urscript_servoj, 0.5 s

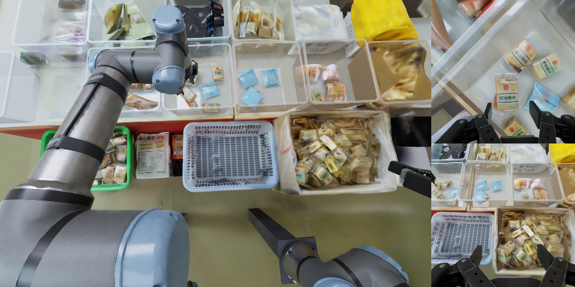R joints -72 -54 -113 -77 82 15, 374 -360 424, 47 1 -88, 2 -100 0, 87. L joints -94 -132 -68 -70 90 -52, 742 122 93, 0 0 -100, 75 -67 0, 64. Camera 381 37 728, 17 -4 -98, -6 -100 3
servoj([-1.2583, -0.9355, -1.9721, -1.3385, 1.4356, 0.2644]) # right
rq_move(1) # right
servoj([-1.6403, -2.3097, -1.1870, -1.2204, 1.5701, -0.9132]) # left
rq_move(69) # left

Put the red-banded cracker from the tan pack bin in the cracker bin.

servoj([-1.6390, -2.3605, -1.2539, -1.1026, 1.5700, -0.9117]) # left
